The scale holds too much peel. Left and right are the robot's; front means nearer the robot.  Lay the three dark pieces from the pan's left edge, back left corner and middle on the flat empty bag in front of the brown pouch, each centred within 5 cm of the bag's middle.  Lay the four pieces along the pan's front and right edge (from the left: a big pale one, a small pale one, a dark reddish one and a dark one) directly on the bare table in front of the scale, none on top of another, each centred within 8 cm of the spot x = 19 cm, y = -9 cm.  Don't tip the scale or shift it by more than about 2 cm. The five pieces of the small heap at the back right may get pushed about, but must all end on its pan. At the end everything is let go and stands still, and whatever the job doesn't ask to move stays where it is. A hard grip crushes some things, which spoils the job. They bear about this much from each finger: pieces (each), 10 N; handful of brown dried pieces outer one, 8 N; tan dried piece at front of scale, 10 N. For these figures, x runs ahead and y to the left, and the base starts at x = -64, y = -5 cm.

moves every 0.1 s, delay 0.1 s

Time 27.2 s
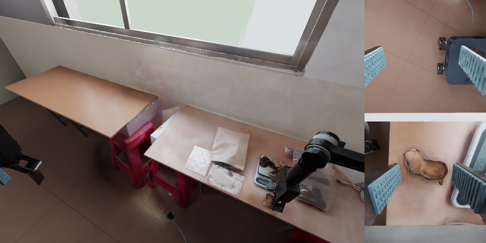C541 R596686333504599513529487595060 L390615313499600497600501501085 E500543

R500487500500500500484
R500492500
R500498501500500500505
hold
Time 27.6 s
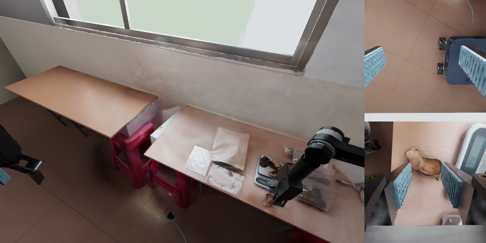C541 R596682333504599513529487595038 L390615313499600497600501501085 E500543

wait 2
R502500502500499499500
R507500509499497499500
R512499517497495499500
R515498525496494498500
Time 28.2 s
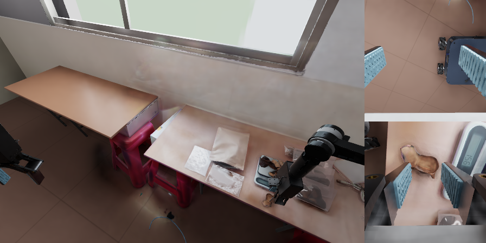C541 R598681335505599511525488596038 L390615313499600497600501501085 E500543

R515496529496493499500
R515493531495492500500
R514491531495492501500
R510488530496492502500
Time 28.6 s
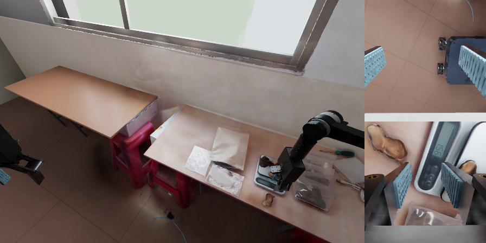C541 R605680346505600506514494599038 L390615313499600497600501501085 E500543

R506487527496492502500
R503488523497493502500
R502490518499495503500
R501494510499497502500
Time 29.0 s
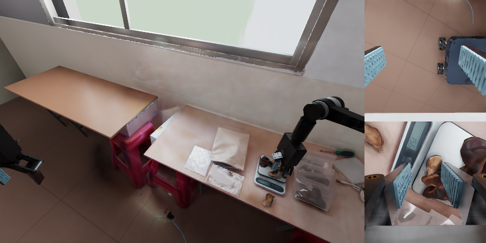C541 R608674358501600500501500600038 L390615313499600497600501501085 E500543

R500498503
hold
hold
hold
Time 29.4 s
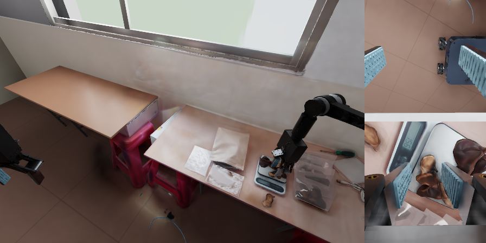C541 R609673360500600499499501600038 L390615313499600497600501501085 E500543

hold
R500506501
R500512501
R499513501
R499514500500499500500
R500514500
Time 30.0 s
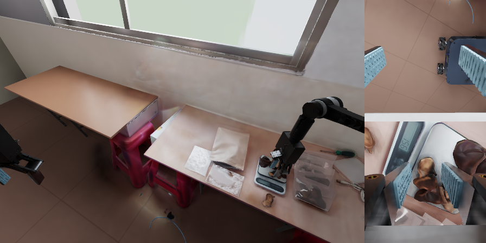C541 R608677360500600499499501600038 L390615313499600497600501501085 E500543

R500514500
R500512500500499500500
R500506500500499500488
R500502500500500500488
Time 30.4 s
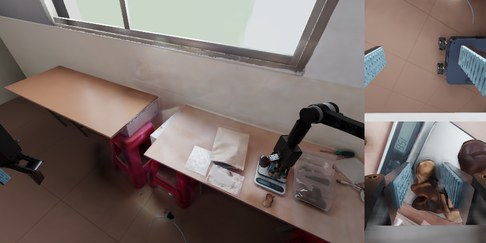C541 R608682361500600500498500600037 L390615313499600497600501501085 E500543

R500501500500500500491
hold
hold
hold
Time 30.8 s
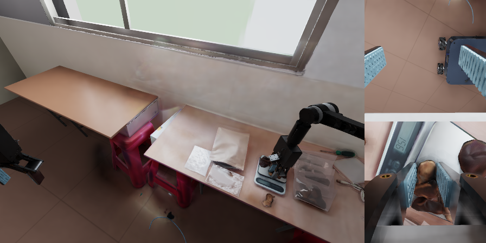C541 R608682361500600500498500600025 L390615313499600497600501501085 E500543

R495499500
R491498500
R491498501
R495493501
R499488500
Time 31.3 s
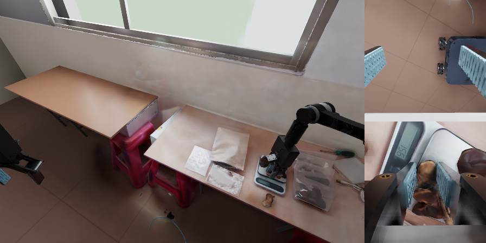C541 R606682361500600499498501600026 L390615313499600497600501501085 E500543

R500486500
R500486500
R500486500
R500486500
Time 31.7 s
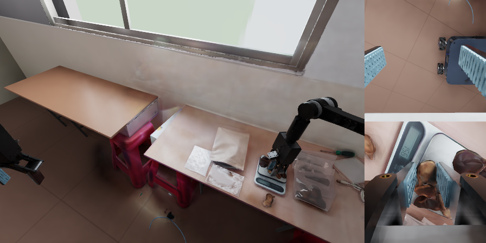C541 R605676360500600499497501600026 L390615313499600497600501501085 E500543

R500492500
hold
hold
hold
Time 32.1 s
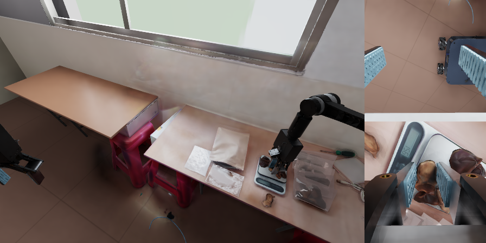C541 R605673361500600500497500600026 L390615313499600497600501501085 E500543

R495503495500497500500
R482510482500490499500
R468515467500483499500
R462517457500480500500
R465514459500482501500
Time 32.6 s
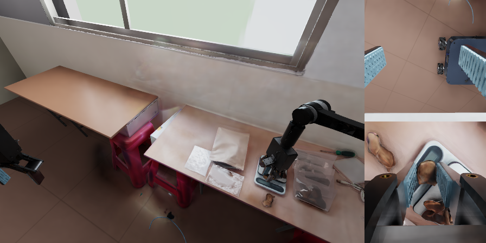C541 R595677351501600500479500598026 L390615313499600497600501501085 E500543

R477509472500488501500
R491503489500496500500
R499501498
hold
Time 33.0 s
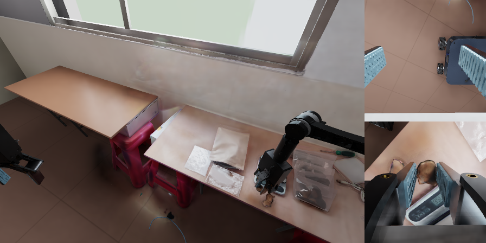C541 R587681341500600500466500594026 L390615313499600497600501501085 E500543

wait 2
R500506500
R500512500500499500500
R500514499
R500513499500498500500
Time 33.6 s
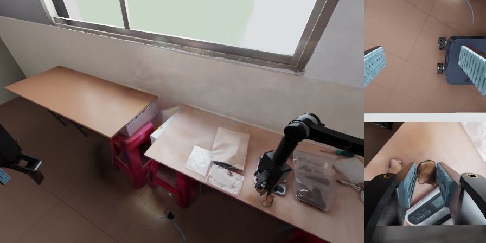C541 R587684341500600500465500594026 L390615313499600497600501501085 E500543

R500512499
R500512500
R500510500
R500505499500499500510
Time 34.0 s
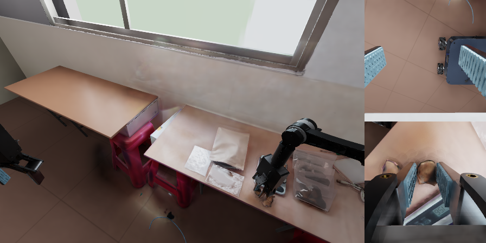C541 R587689341500600500464500593026 L390615313499600497600501501085 E500543

R500501499500499500510
R500500500500500500508
hold
hold
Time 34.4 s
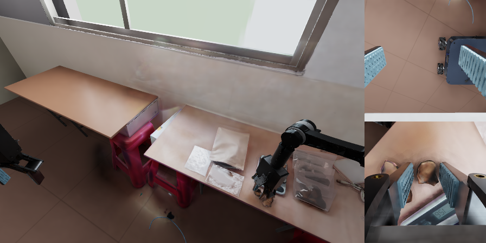C541 R587689341500600500463500593034 L390615313499600497600501501085 E500543

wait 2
R500494500
R500488500
R500486500
R500486501500500500524
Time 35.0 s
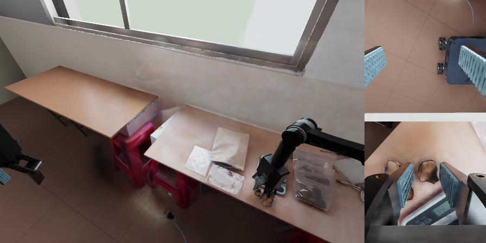C541 R587687341500600500463500593034 L390615313499600497600501501085 E500543

R500486501500500500524
R500486500500500500517
R500493500
hold
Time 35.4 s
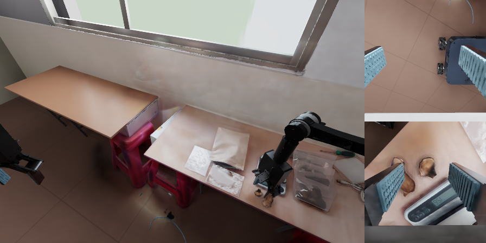C541 R587682341500600500463501593056 L390615313499600497600501501085 E500543

hold
hold
R502500503
R506500512
R510499524
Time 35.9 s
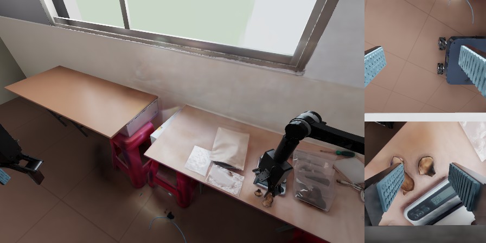C541 R588681342500600500463501593056 L390615313499600497600501501085 E500543

R514497533500500499500
R516496538
R516494540
R517492539
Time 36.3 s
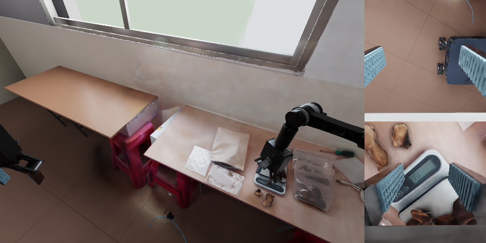C541 R595680356501600499463501593056 L390615313499600497600501501085 E500543

R515490537500499500500
R513489533
R510490526
R507492519500500501500
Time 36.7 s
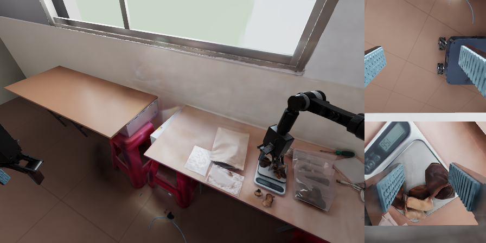C541 R602676371501600499462501592056 L390615313499600497600501501085 E500543

R504495511
R501498504
hold
hold
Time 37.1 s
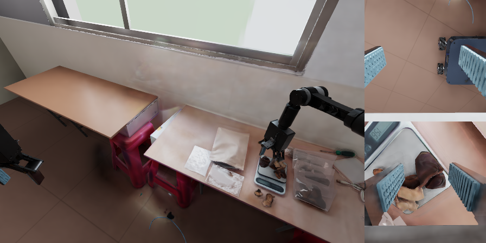C541 R604674375500600499462501592056 L390615313499600497600501501085 E500543

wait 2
R500506500
R500512501
R499514501
R499515500500501500500
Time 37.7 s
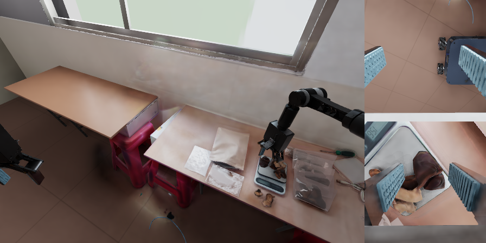C541 R603676376500600500462501592056 L390615313499600497600501501085 E500543

R500514500
R499512500
R499511500
R500508500
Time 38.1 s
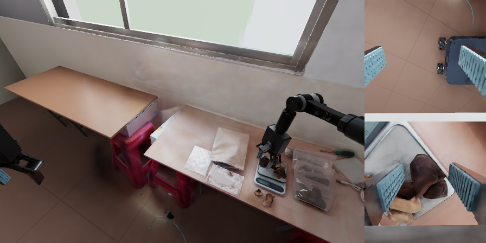C541 R603682376500600500463500593056 L390615313499600497600501501085 E500543

R500503500500500500489
R500500500500500500489
R500500500500500500492
hold
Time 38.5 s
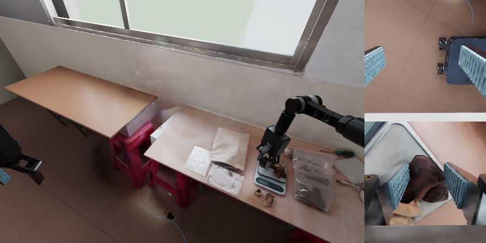C541 R603683376500600500463500593044 L390615313499600497600501501085 E500543

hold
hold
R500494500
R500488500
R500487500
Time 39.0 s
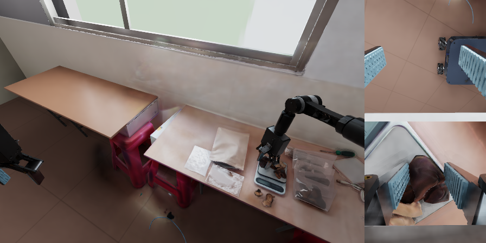C541 R603682376500600499462501593044 L390615313499600497600501501085 E500543

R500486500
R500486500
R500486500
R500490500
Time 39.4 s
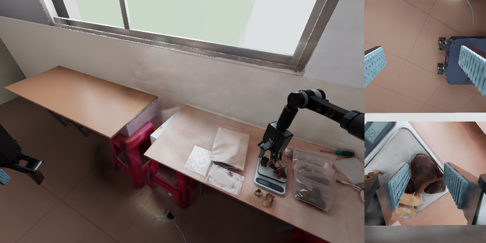C541 R603677376500600499462501593044 L390615313499600497600501501085 E500543

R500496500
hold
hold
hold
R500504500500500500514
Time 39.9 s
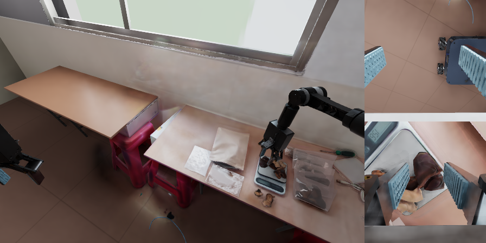C541 R603675376500600499462501593044 L390615313499600497600501501085 E500543

R501507500500499500514
R500508499500499500510
R500508499
R500507500
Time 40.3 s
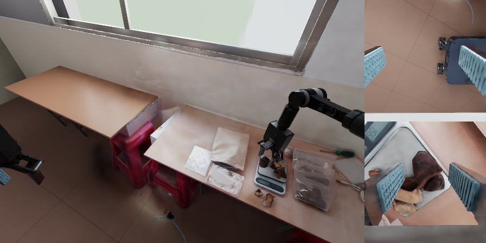C541 R603676376500600500462500592056 L390615313499600497600501501085 E500543

R500506500500499500500
R500504500
R500504500
R500504500
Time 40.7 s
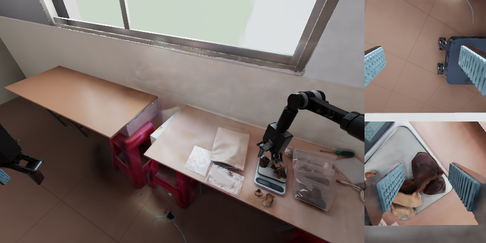C541 R603679376500600500461500592056 L390615313499600497600501501085 E500543

R500504500
R500504500
R500504500
R500503500
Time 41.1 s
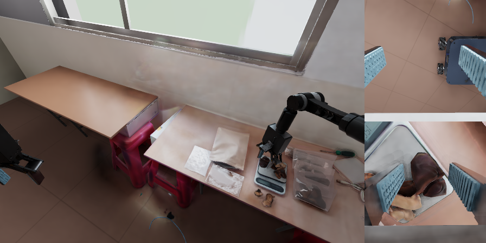C541 R603680376500600500461500592056 L390615313499600497600501501085 E500543

R500503500
R500503500
R500502500
R500502500
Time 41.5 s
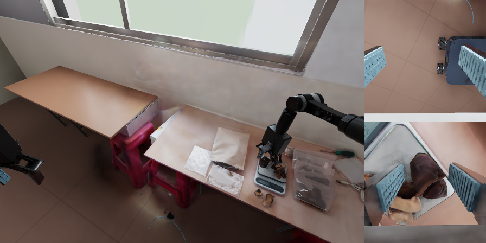C541 R603681376500600500461500592056 L390615313499600497600501501085 E500543

R500503500
R500503500
R500502500
R500502500
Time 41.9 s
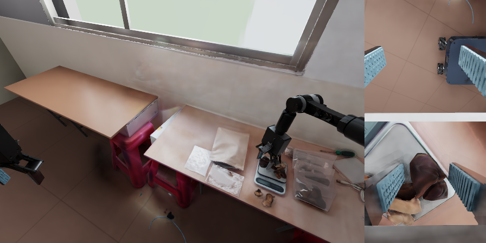C541 R603682376500600500461500592056 L390615313499600497600501501085 E500543

R500503500
R500503500
R500502499
hold
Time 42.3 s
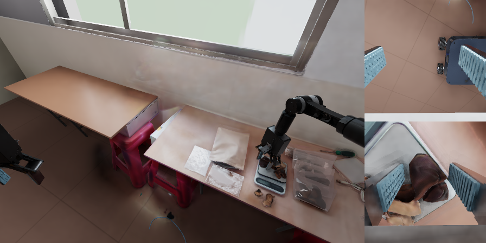C541 R603683376500600500461500592056 L390615313499600497600501501085 E500543

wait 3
R500501500
R500502500
R500501500500500500488
R500500500500500500488
R500500500500500500492
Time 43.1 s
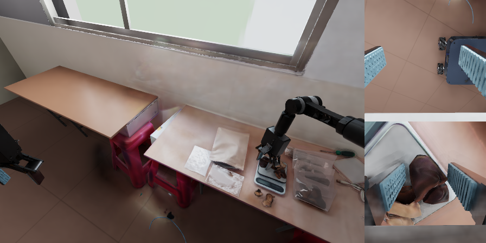C541 R603684376500600500461500592048 L390615313499600497600501501085 E500543

R500500500
hold
hold
R500494500
R500488500
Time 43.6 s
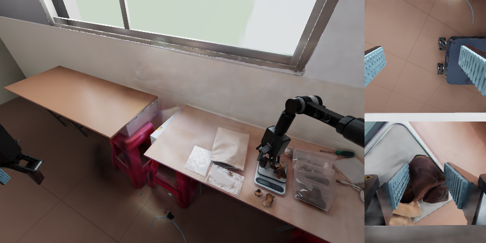C541 R603683376500600500461500592044 L390615313499600497600501501085 E500543

R500486501
R500486501
R500486500
R500486500
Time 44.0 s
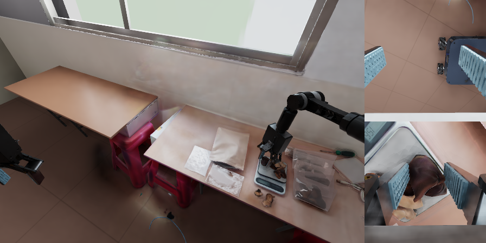C541 R603678375500600499461501592044 L390615313499600497600501501085 E500543

R500489500
R500495500
hold
hold
